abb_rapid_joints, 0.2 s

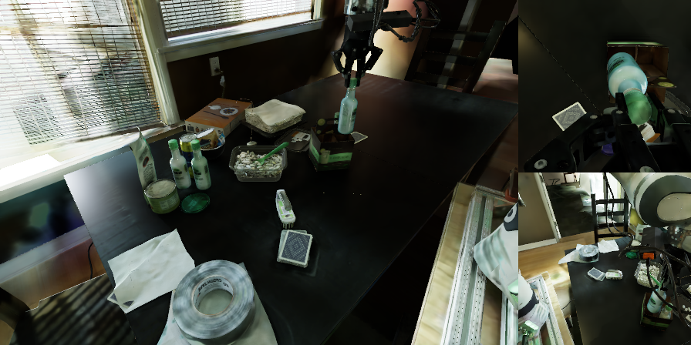R joints -8 1 -22 -129 -1 129 20, 453 -256 286, -3 0 -100, 73 68 -3, 26. Camera 186 498 531, 52 -62 -59, -78 -62 -4
MoveAbsJ [-7.6,1.4,-21.5,-128.6,-1.1,128.9,20.3], vmax, fine, tool0;
g_MoveTo 25.5;

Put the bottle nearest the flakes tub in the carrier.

MoveAbsJ [-7.7,1.8,-21.5,-130.8,0.5,133.0,19.8], vmax, fine, tool0;
g_MoveTo 0.1;
